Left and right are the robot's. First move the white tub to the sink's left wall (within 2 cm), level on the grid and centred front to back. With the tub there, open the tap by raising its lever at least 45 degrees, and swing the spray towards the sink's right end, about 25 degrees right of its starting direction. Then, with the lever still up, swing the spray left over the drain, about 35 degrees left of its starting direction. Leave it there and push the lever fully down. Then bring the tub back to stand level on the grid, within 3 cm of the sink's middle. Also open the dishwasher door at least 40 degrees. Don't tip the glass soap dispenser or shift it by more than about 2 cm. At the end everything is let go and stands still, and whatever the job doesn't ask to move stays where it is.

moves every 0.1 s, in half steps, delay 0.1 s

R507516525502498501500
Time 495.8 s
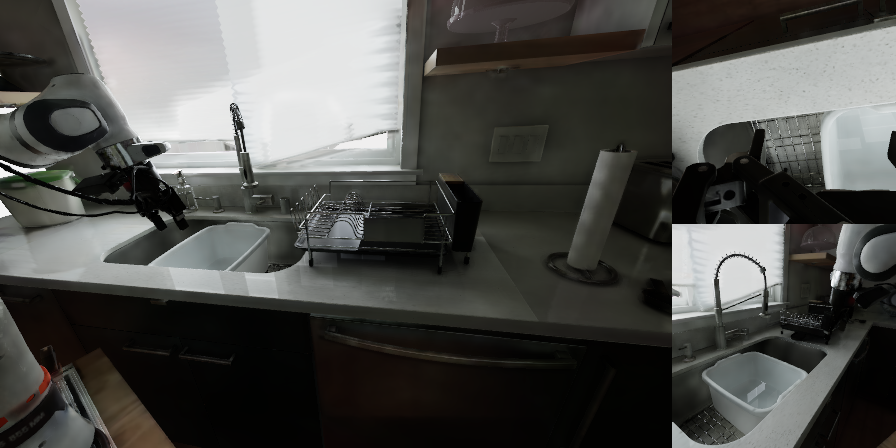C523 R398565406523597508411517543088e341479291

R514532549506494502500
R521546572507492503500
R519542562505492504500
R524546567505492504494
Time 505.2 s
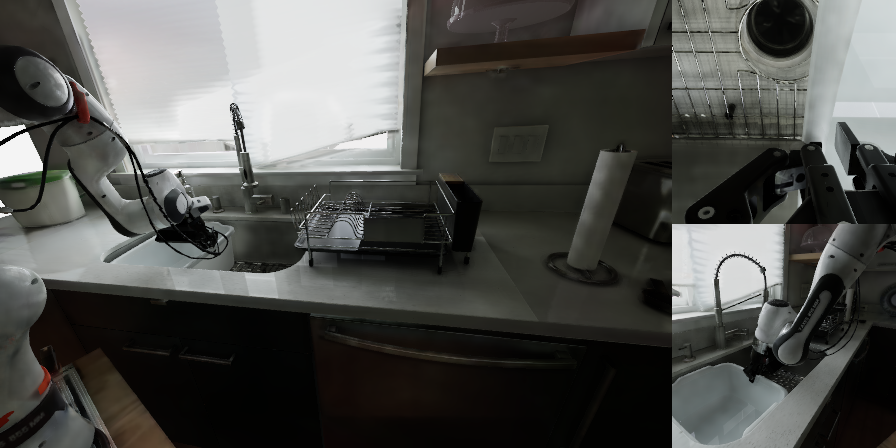C523 R377617478510593534402503522019e366484370

R500500500500500500490
hold
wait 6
R498498499500500500514
R498496499
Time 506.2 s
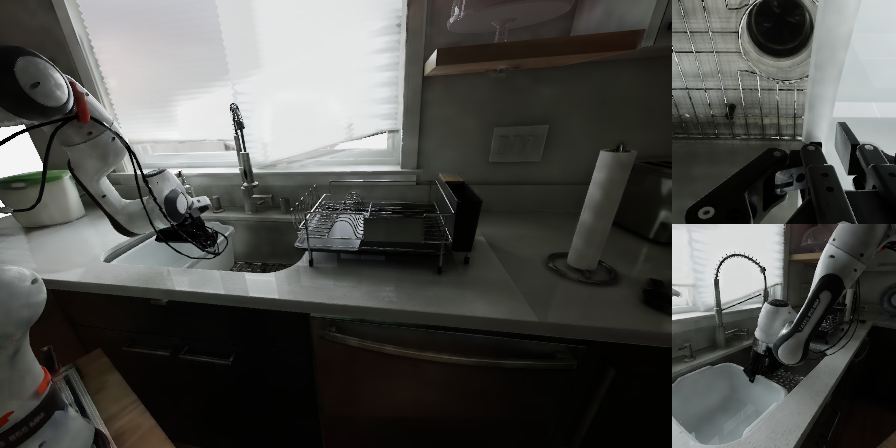C523 R377617478510593534402503522019e366484370

R497492497500500500526
R498490495500500500519
R493450480500502500514
R491408464500502500505
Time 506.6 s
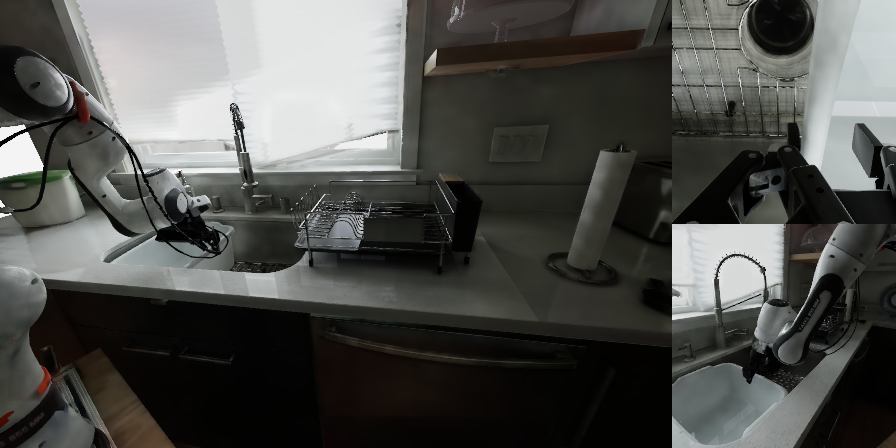C523 R377616479511593535402503521045e366483370

R513388479508514497496
R536384491516522494494
R553412507521530492487
R559444519521532492493
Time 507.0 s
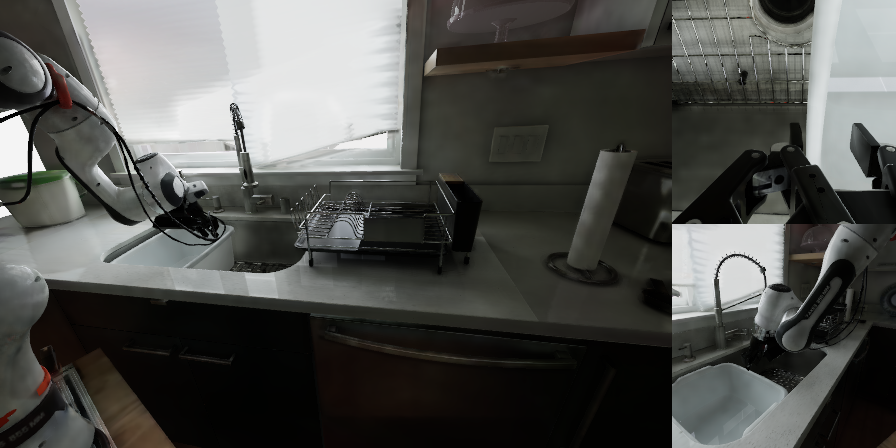C523 R381601482516590541404505527042e365479363

R547472522518526494493
R544478540521526496492
R546480554524526495491
R542484555522524494494
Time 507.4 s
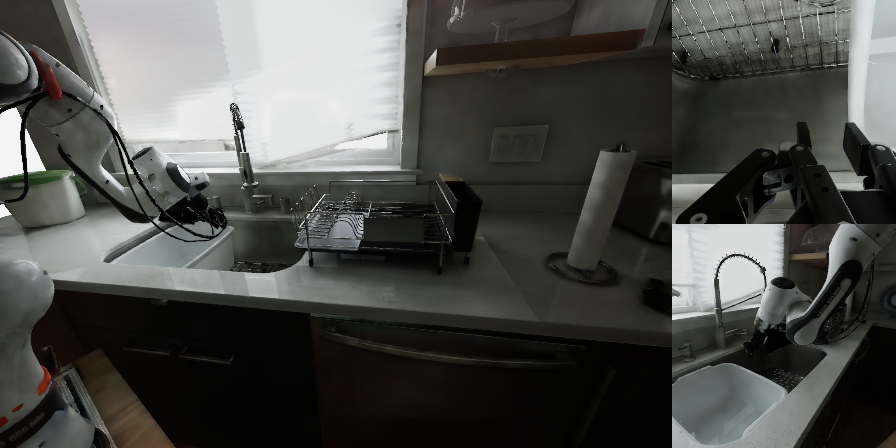C523 R390594485527584547409506541029e364478362

R546484561523524492491
R550484567525524493491
R543486562522522494494
R548486566523522492492
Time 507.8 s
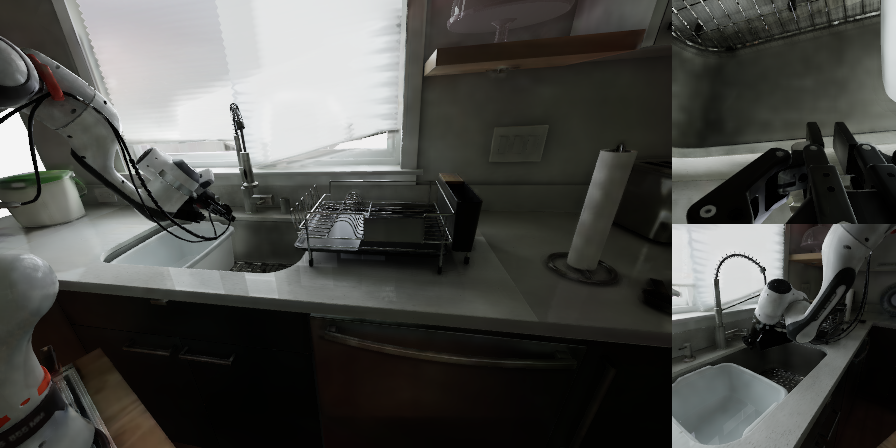C523 R399590492537577552415505553017e360481366

R551486569524524490492
R546490565521520492492
R548506571518516493500
R551522574515512495500
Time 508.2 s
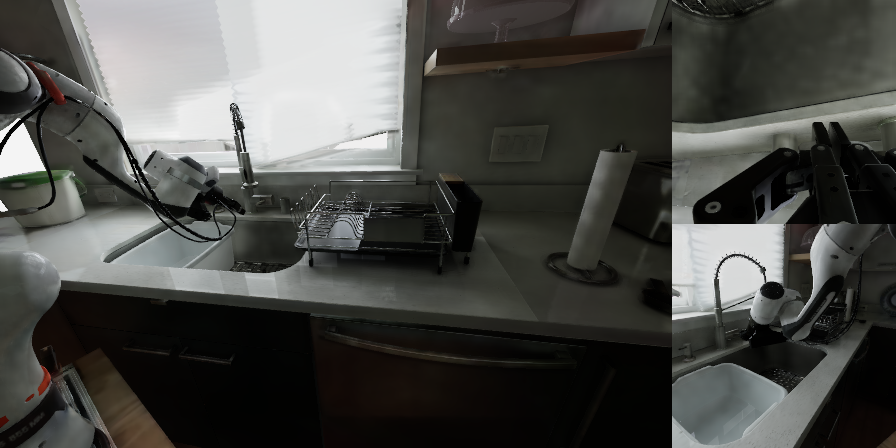C523 R407587500547570555423502563008e354487373

R540524558510508498500e496554559
R542538559506504501500
R543546562
R531538550504500506500
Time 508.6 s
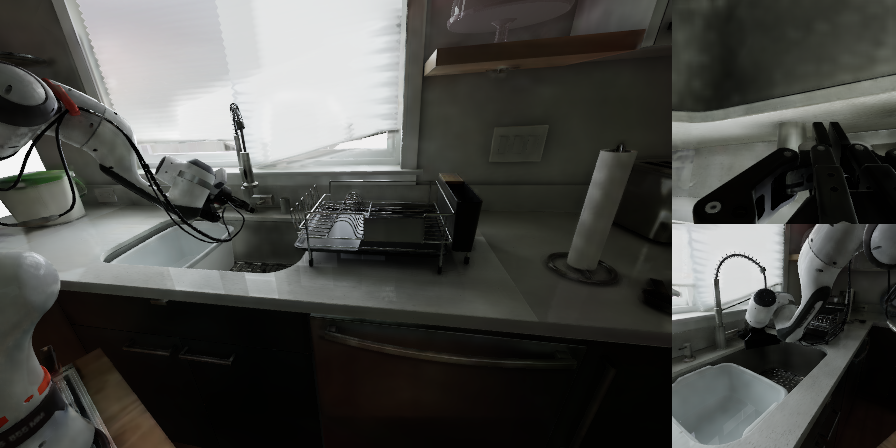C523 R413589508552565555425503566008e352494380

R519530536504500506500
R506518522
R496512514
R493480510505500504500
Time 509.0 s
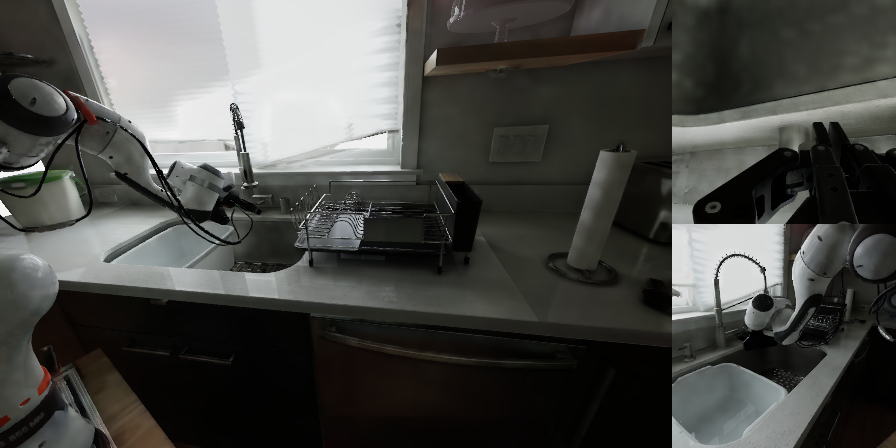C523 R417593512552565556425503567008e354498385

R495454507508500501500
R496432514510500498500
R497418516510500496500
R494416530510500496500
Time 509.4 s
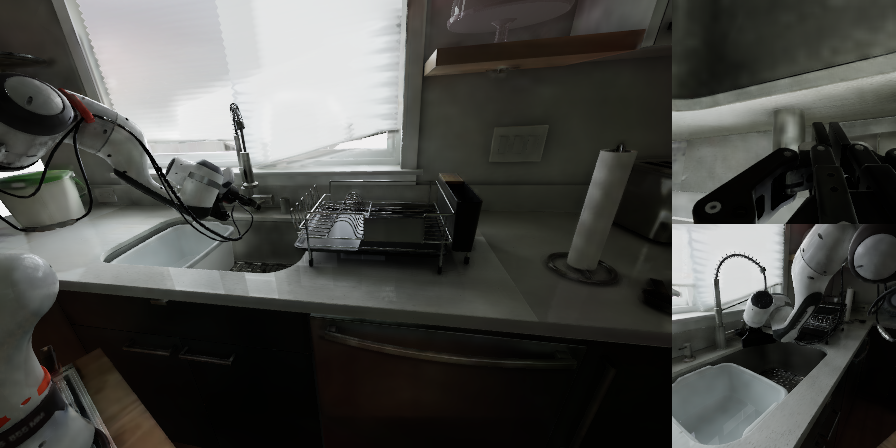C523 R417587514553562558425502566009e354498384

R495414543511500494500
R497422558509500493500
R502430568510502491500
R507452551505502493500
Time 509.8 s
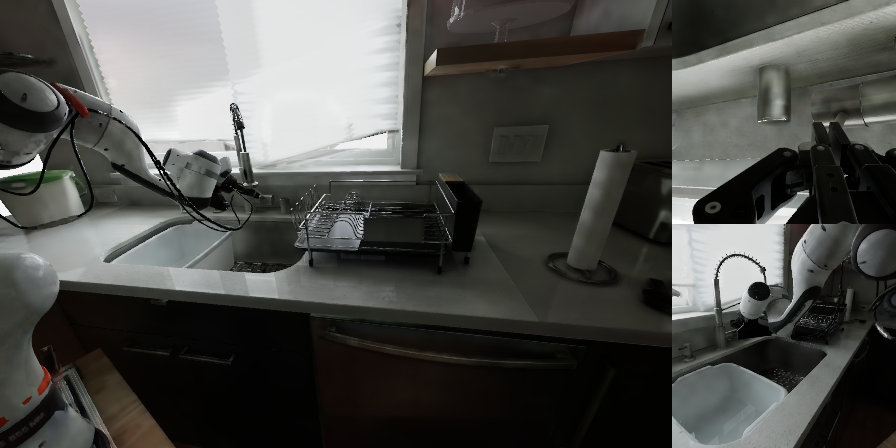C523 R416576521554557562425499566009e353497383

R507474534
R507490520
R504498510
R503500508
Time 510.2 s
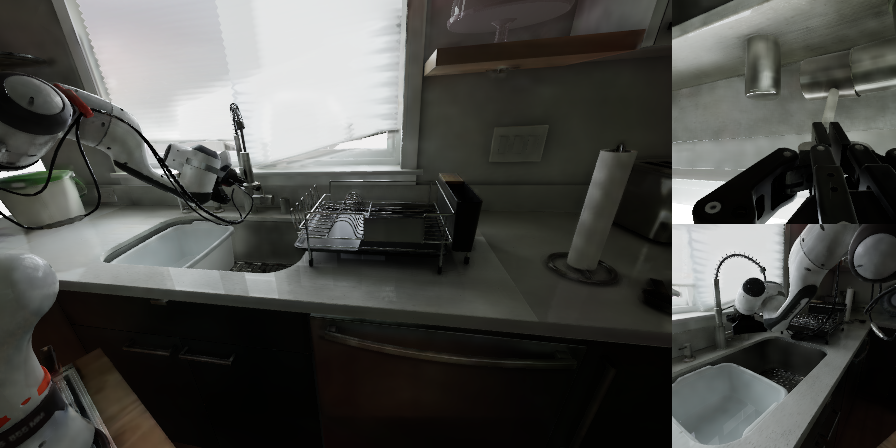C523 R417572525555554564425499566009e354498384

R504500506
R474506495490488502500
R446514484482476507500
R446512479483478508500
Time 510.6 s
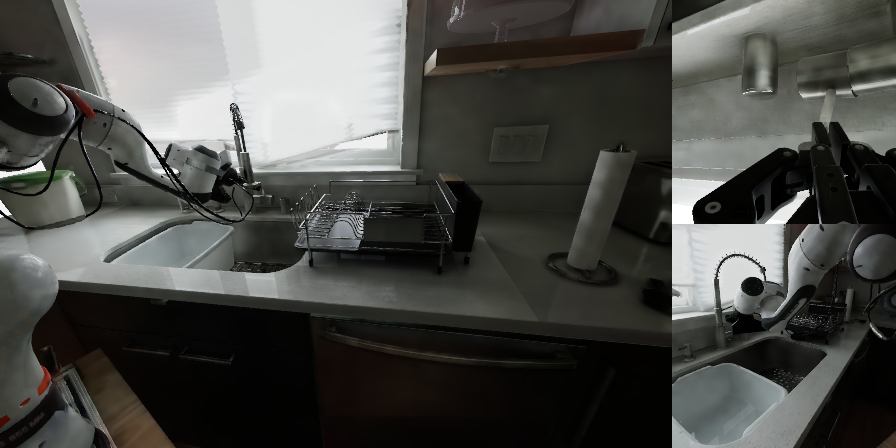C523 R415572526554556563423501564009e355498384

R434506466480472511508
R424506453477468514508
R437508449479472513505
R429508442477470512505
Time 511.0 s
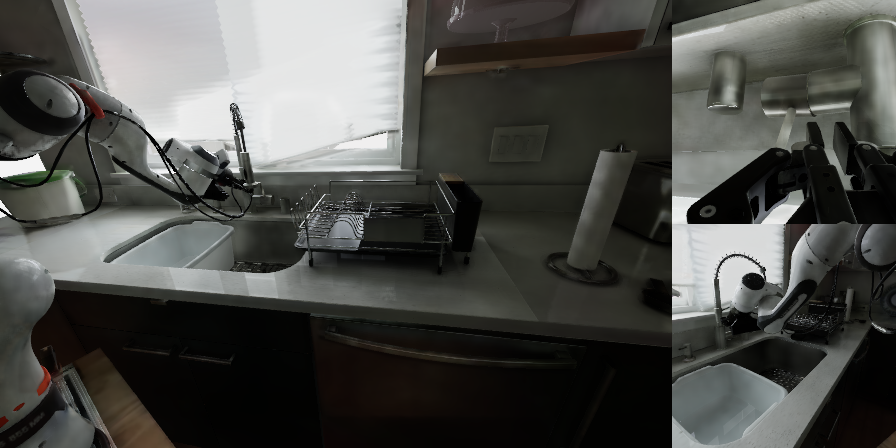C523 R406574527542563565415503553017e361494382

R419512435475466513505
R432514441478472510500
R427510432476468511506
R423508421472464510506
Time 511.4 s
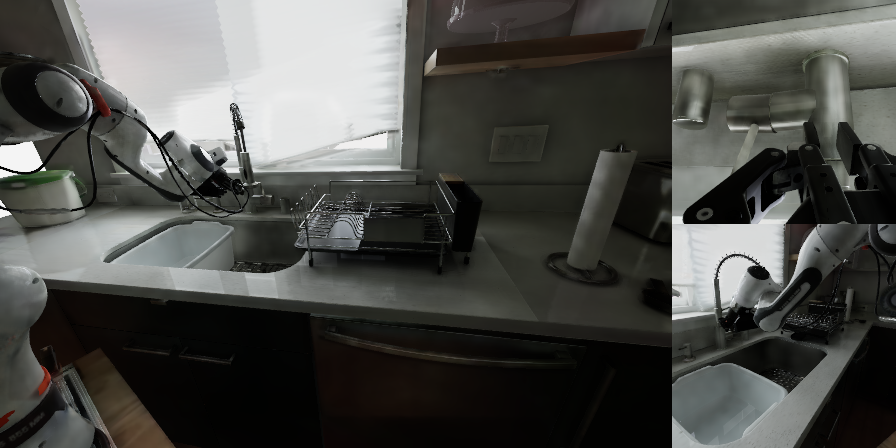C523 R397575523528571564408501539022e368490377

R439506428477472508500
R454490413481474505508
R466480396483474504508
R472476388483474504506
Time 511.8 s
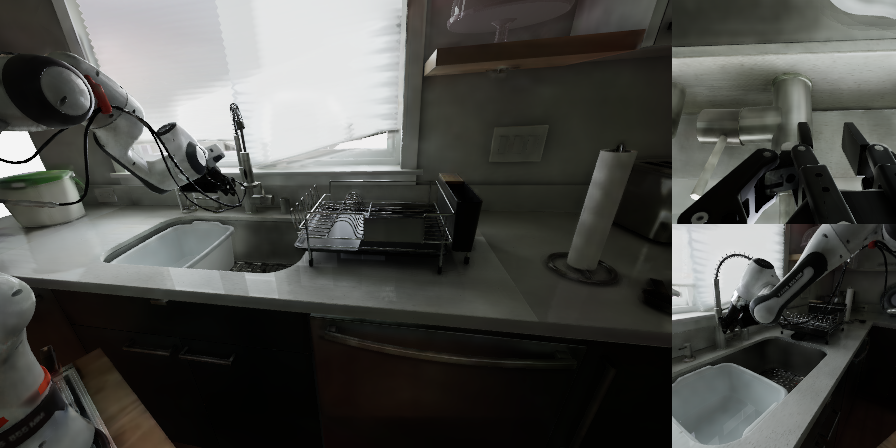C523 R389574518515578561403499525033e373485371

R494456367487476501506
R511440351490478498506
R527428335493480495510
R520450361493488495506
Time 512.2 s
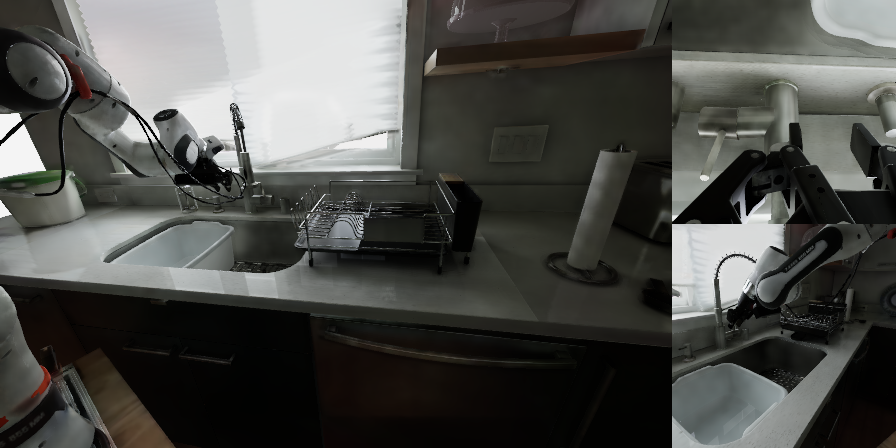C523 R389565507505579560401497512043e375478360

R522450357494488493505
R521448353493488495506
R530438343495486496506
R551422350500486496512
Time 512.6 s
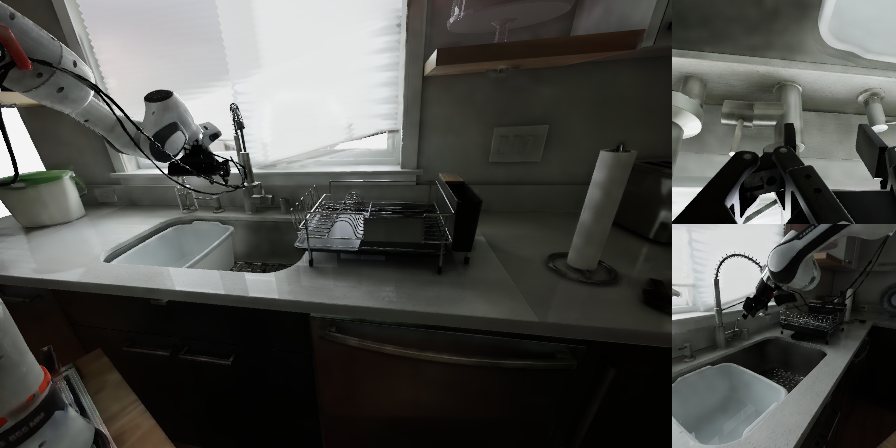C523 R394554492501580561400498505052e369472344

R565412358504484495508
R584412399510486498514
R595416436515486500508
R603426478519486502514
